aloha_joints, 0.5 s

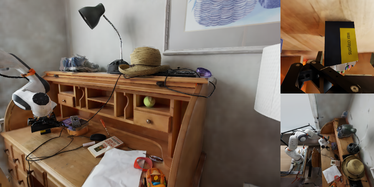R joints 59 35 -29 -121 112 134 -137, 511 399 74, 18 73 -65, -97 25 1, 84. Camera 228 -654 460, 77 61 -19, 62 -78 1
[1.030, 0.605, -0.513, -2.107, 1.961, 2.344, -2.392, 0.99]

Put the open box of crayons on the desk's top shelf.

[1.027, 0.700, -0.495, -2.014, 1.986, 2.360, -2.373, 0.87]
